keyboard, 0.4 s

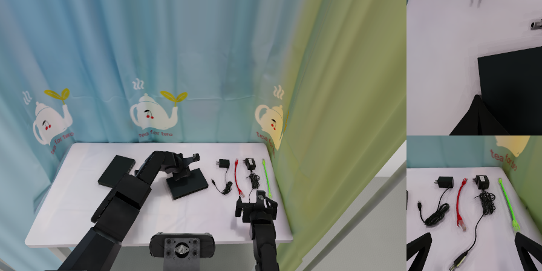R 212 820 499, 2 35 94, 100 0 -2, 99. L -47 880 678, 43 82 38, 30 27 -92, 0. Camera 901, 2 70 72, 100 -3 0

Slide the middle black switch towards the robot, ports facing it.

L> d9 s16 k1 e4 j1
